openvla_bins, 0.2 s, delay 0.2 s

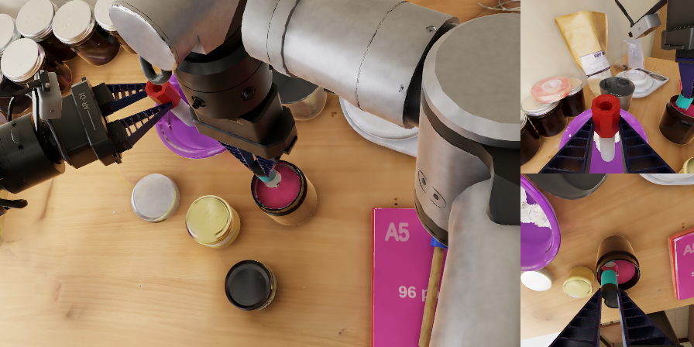R 0 -9 667, 21 43 88, 87 34 -37, 22. L -131 -103 719, 91 -42 4, 40 84 -37, 30. Camera 740, -28 -27 -92

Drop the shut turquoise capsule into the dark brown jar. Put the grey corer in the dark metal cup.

131 129 136 128 128 128 0 128 128 128 128 128 128 1
